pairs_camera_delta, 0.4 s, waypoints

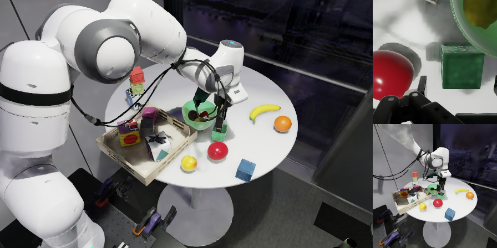R 140 0 980, 0 71 70, 29 -67 68, 80. Camera 773, 0 -71 -70

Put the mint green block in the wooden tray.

position x=+2 y=+30 z=+38 rotation rx=+0.5 ry=-0.5 rz=-0.1 grip=+1
